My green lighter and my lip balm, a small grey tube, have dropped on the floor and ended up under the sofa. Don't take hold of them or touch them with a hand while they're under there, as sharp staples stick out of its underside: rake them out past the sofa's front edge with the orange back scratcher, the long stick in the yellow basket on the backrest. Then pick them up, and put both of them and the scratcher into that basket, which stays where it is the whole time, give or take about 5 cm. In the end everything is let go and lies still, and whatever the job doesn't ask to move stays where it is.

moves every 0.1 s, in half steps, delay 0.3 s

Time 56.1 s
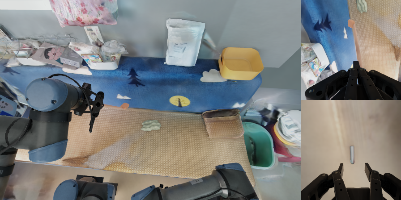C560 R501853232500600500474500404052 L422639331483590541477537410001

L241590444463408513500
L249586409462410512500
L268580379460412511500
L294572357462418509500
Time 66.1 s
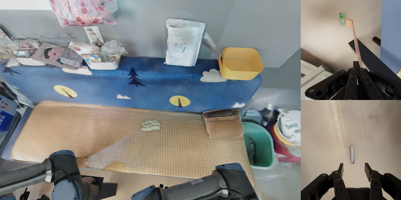C560 R501853232500600500474500404052 L327789224560579512543456579001

L504372521487540512500
L508374526487540512500
L516378537487542512500
L520380541488542511500
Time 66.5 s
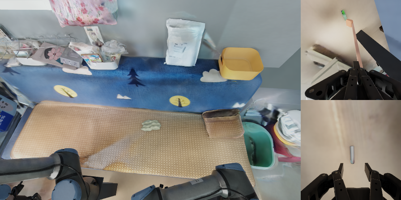C560 R501853232500600500474500404052 L326767224553584491565467568001

L526384553490542510500
L529388556490542510500
L536394563490542510500
L538398566491542511500
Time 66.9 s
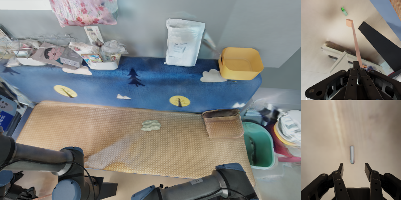C560 R501853232500600500474500404052 L329744231542586472583477551001

L542402570491542511500
L542406570494542511500
L544408572496544510500
L542410573497544511500
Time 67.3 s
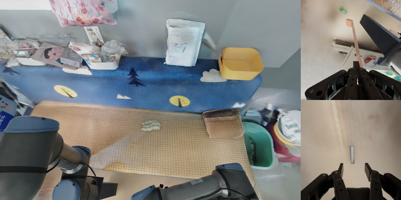C560 R501853232500600500474500404052 L335725243526586457595485528001

L545412573500544511500
L547412572501542513500
L548414570503542511500
L548416570503542511500
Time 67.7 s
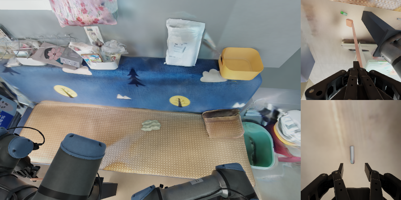C560 R501853232500600500474500404052 L343708256508586450600492501001

L551416568504544510500
L554416565507544510500
L555416563508544509500
L558416563508542509500
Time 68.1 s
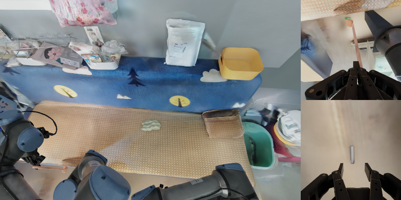C560 R501853232500600500474500404052 L352693269488587452597499474001

L561416561508542509500
L564418558510542507500
L565418556511544506500
L567418555511544506500
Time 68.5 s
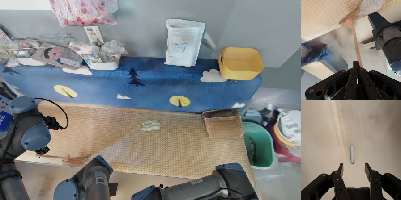C560 R501853232500600500474500404052 L364676282469588464584507446001

L572418552513544504500
L574418548513542504500
L578418547513542502500
L580420545513542502500
